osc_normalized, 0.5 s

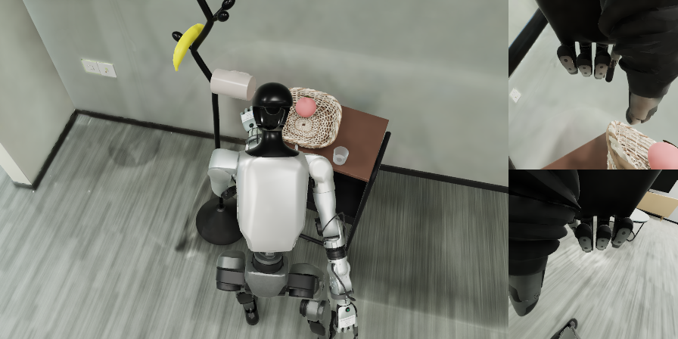R -360 -225 568, 18 -5 -98, 98 3 18, 91, tips -27 -51 133, -35 -166 122, -3 -86 83, 11 -91 81, 23 -97 75. L 305 -7 844, 67 -62 -41, 73 50 45, 61, tips -2 65 139, -3 143 138, 9 90 84, 21 92 80, 32 98 73. Camera -760 99 2098, 55 -4 -83, -7 -100 0

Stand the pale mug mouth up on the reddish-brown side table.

[0.000, 0.000, 0.000, 0.000, 0.000, 0.000, -1.00, 0.000, 0.000, 0.000, 0.000, 0.000, 0.000, 0.000, 0.000, 0.000, 0.000, 0.000, 0.000, 0.000, 0.000, 0.000, -0.062, 0.359, 0.057, 0.009, -0.145, 0.248, -0.28, 0.000, 0.000, 0.000, 0.000, 0.000, 0.000, 0.000, 0.000, 0.000, 0.000, 0.000, 0.000, 0.000, 0.000, 0.000]
